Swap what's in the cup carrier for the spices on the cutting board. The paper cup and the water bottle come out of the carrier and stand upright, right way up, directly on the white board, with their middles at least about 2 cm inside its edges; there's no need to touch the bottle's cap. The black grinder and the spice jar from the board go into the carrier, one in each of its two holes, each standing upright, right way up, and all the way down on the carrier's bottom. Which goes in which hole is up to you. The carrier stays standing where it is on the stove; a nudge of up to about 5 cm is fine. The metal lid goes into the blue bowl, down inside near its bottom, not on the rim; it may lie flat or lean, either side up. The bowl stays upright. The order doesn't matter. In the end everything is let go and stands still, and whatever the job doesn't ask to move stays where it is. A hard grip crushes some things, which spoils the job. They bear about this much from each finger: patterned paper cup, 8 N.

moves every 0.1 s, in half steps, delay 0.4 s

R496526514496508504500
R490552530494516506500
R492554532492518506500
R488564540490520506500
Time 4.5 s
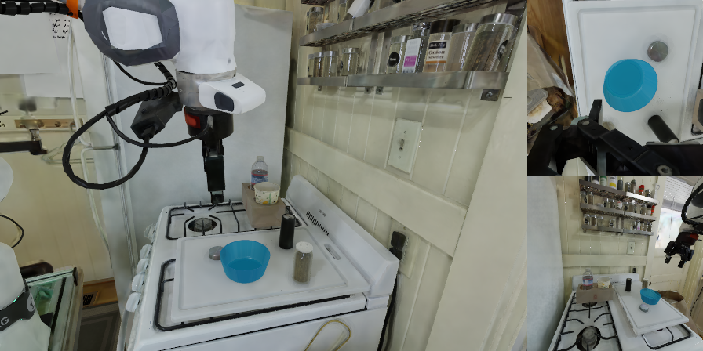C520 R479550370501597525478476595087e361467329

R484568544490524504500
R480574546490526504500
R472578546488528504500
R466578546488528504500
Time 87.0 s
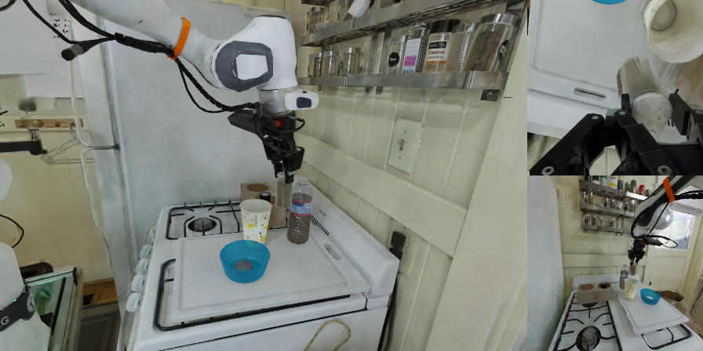C520 R514557411515598512446498584040e399466352

R464460562492502502490
R472464546492504502490
R476472552492504502490
R480478558492504502490
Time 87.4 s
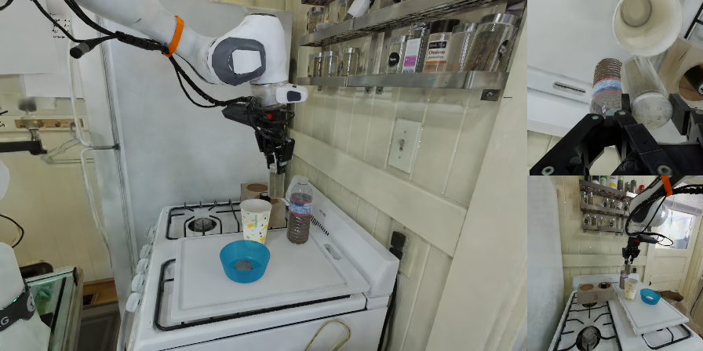C520 R510554421514598512444498583040e399466353

R481480572492504502490
R486480554492504502490
R488484558492506502490
R490488560492506502490
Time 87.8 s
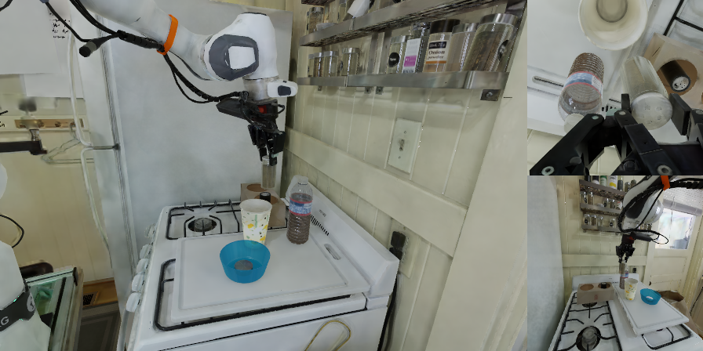C520 R505552432514598513442498581040e399466355

R491492572492506502490
R492490554492506502490
R496494558492506502490
R498498562492506500490
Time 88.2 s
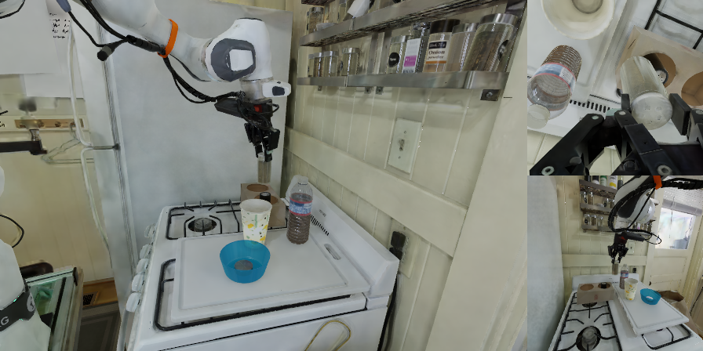C520 R502553443514598513441497580040e401467358

R499500572490508500490
R500496556492508500490
R500500560492508500490
R502504562492508500490
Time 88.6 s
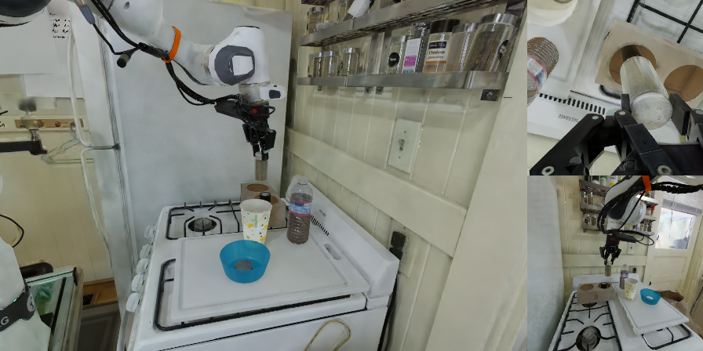C520 R500556453513598514440497580040e405470363

R503508572492508498490
R504502556492508498490
R504508558492510498490
R506514560492510498490
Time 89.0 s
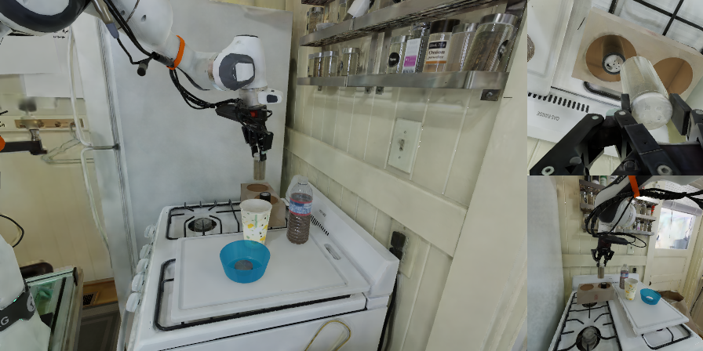C520 R498559464513598513440497580040e409473368

R507520568494512498490
R506510552494510498490
R508526542494512498490
R510538532494512496490
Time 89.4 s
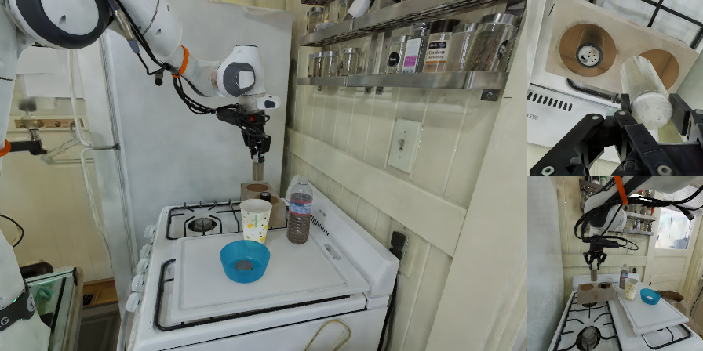C520 R497564474513598513441497580040e414477374

R512532524494512496490
R514544516496510494490
R516548508496508494490
R516536502496508494490
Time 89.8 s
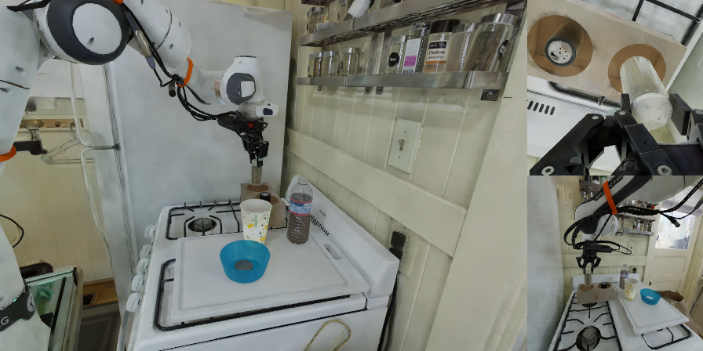C520 R496571482512599512442497581040e417482380

R514534498496508494490
R512528494496508492490
R512522492496508492490
R510518492496506492490
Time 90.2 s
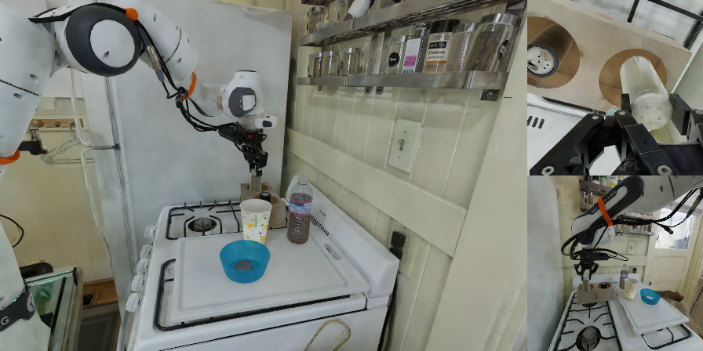C520 R496581485511599511443497582040e420486383

R510510492494506492490
R510504492494506492490
R510500492496506492490
R510498492496506494490
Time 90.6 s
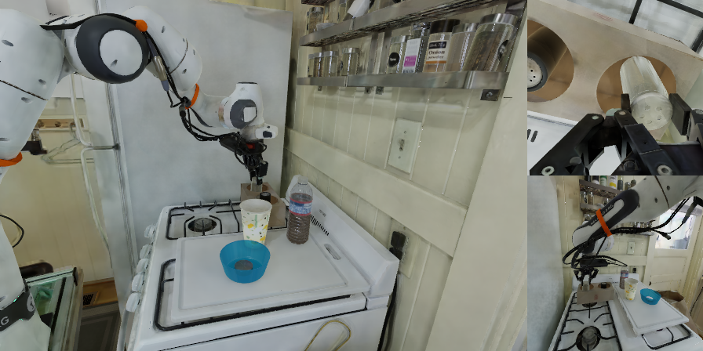C520 R496589486511599512444496583040e422488385

R510498490496508494490
R508504490494508494490
R508504490494506494490
R508504490494506494490
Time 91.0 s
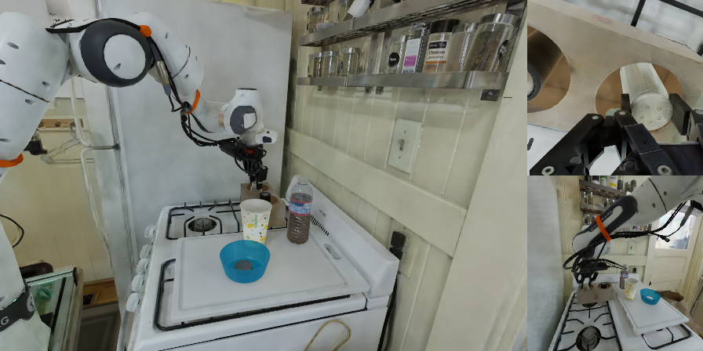C520 R496593486511599512443497582040e423490386

R508504490494506494490
R508504490494506494490
R508504490494506494490
R508504490494506494490
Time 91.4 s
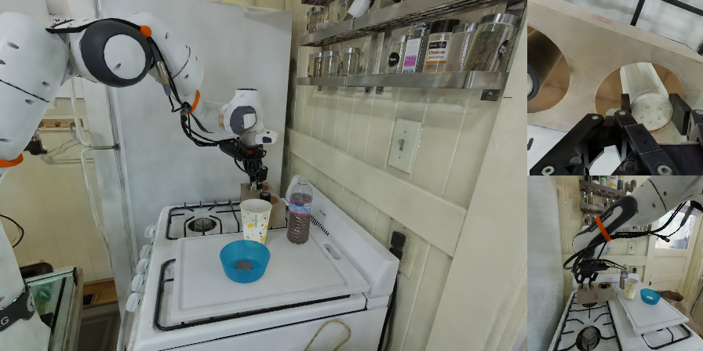C520 R496593486511599512444497583040e423490386

R508504490494506494490
R508504490494506494490
R508504490494506494490
R506502494494506494514
R502500498494506494514
R502472498494506494514
R504442496496506494508
R506420494496508494500
R504406490494508494500
R496392480492508496533
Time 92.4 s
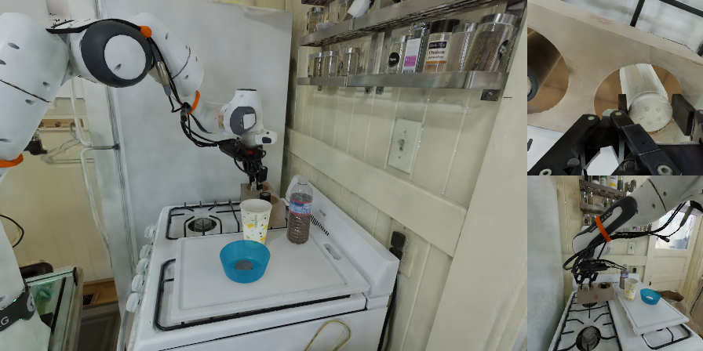C520 R496594486511599512444497582049e423490386

R490382472492508498533
R484372466492508498530
R480366462492508500521
R480398468492506502513
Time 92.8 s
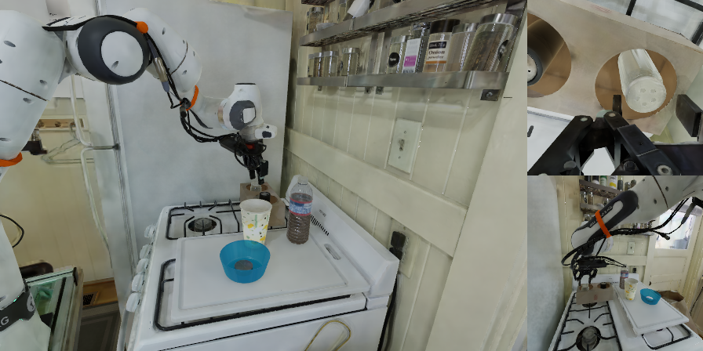C520 R497587488513598513443497582055e421488385

R482430474494506502500
R486462480494506502500
R488480482494504504500
R488484482492504504500
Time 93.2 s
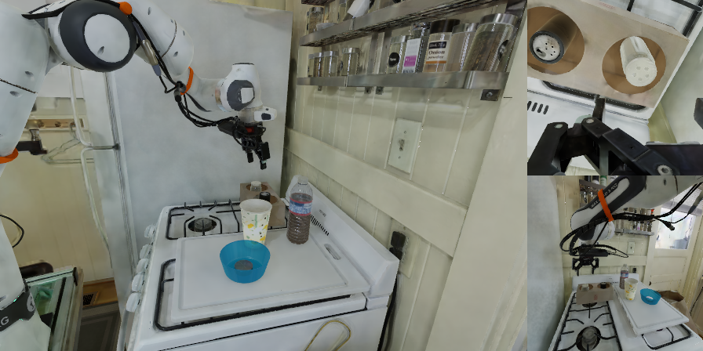C520 R496572486515598512444498583084e418484382

R488482482492504504500
R492480486494504502500
R496480490
R498486494
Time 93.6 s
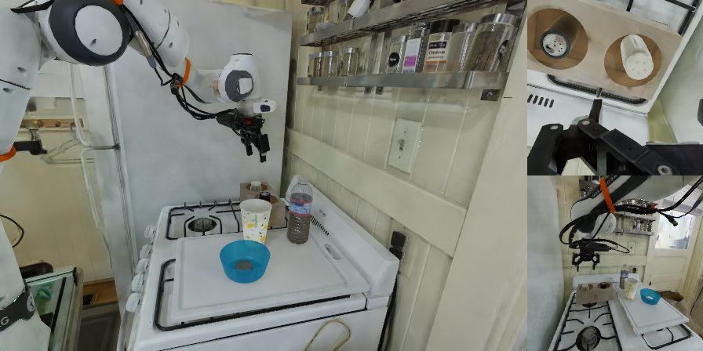C520 R496568485515598512444498583086e416482380

R500494496
hold
R502504500
R502504500
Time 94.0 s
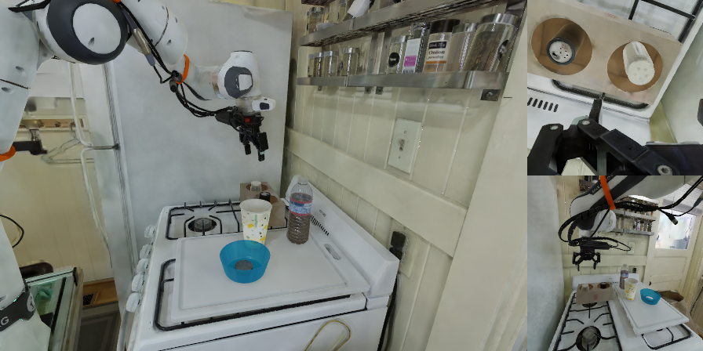C520 R494566483514599510445500583086e416481380

R502504502
hold
hold
hold
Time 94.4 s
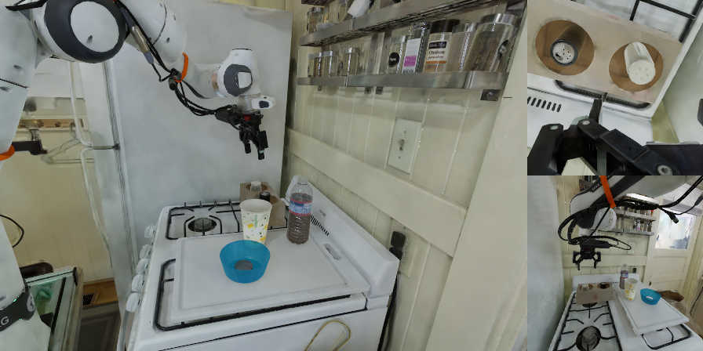C520 R494565483514599509446500584086e415481380

hold
hold
hold
hold
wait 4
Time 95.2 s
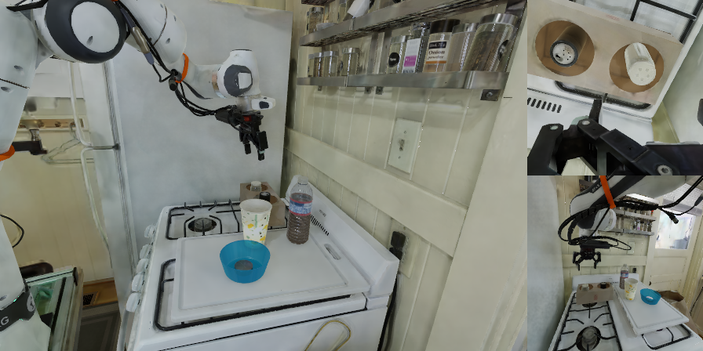C520 R494566483514599509446500584086e415481380

hold
hold
hold
hold
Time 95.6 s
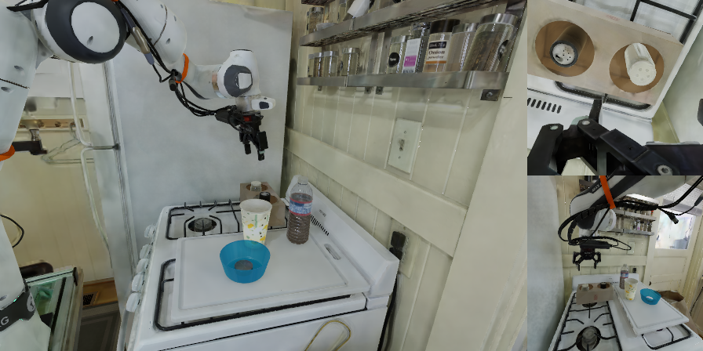C520 R494566483514599509446500584086e415481380

hold
hold
hold
hold
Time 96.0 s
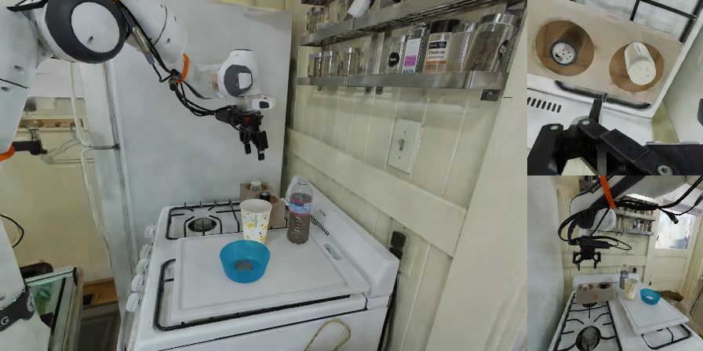C520 R494566483514599509446500584086e415481380

hold
hold
hold
hold
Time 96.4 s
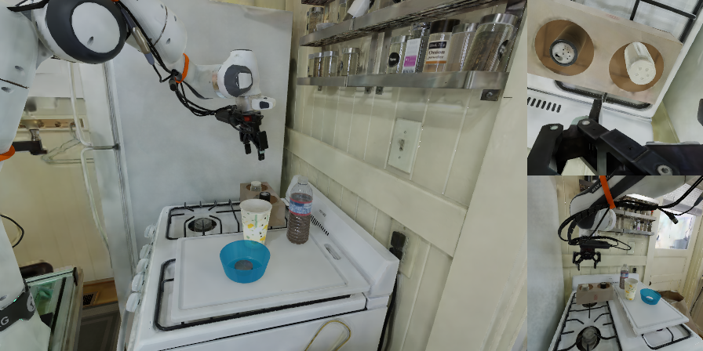C520 R494566483514599509446500584086e415481380

done
